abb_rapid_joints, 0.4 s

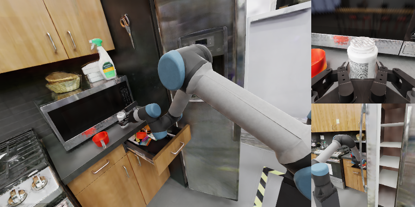R joints -175 -31 87 -215 -75 -6, 816 277 71, 87 35 -35, 37 -93 0, 49. Camera 25 504 483, 78 -49 -40, -60 -78 -20
MoveAbsJ [-174.6,-30.7,87.2,-215.4,-74.5,-6.0], vmax, fine, tool0;
g_MoveTo 49.3;

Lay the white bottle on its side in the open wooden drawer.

MoveAbsJ [-174.6,-31.1,87.4,-215.5,-74.5,-6.0], vmax, fine, tool0;
g_MoveTo 9.4;
